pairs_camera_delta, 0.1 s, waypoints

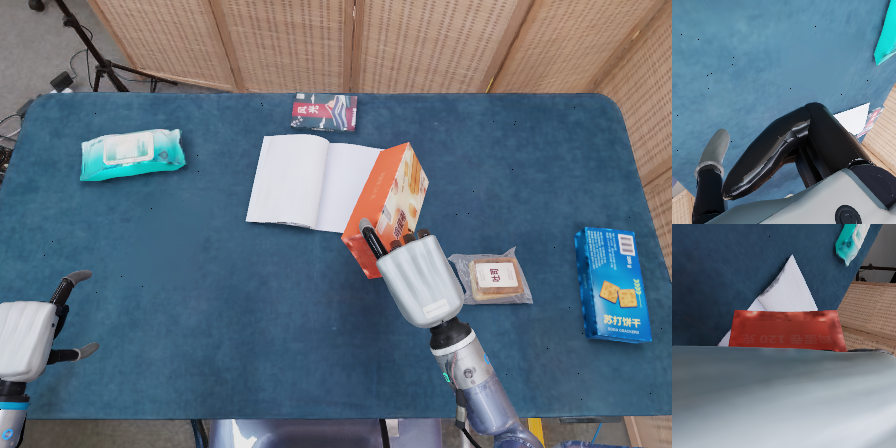R 67 35 615, -52 -21 83, -49 -73 -48, 81, tips -32 77 132, -45 145 146, -40 75 88, -58 70 83, -71 71 70. L -396 140 681, 42 -12 90, 0 -99 -14, 105, tips 6 67 140, 16 161 144, 25 77 92, 37 78 76, 51 81 63. Camera 833, 1 -38 -93

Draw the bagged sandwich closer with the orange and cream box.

R: position x=-38 y=+11 z=+7 rotation rx=+3.1 ry=+3.1 rz=-8.4 grip=-45 thumb thumb_x=+0 thumb_y=-1 thumb_z=+1 index index_x=+0 index_y=-1 index_z=+0 | L: grip=+1 index index_x=+0 index_y=+0 index_z=+0
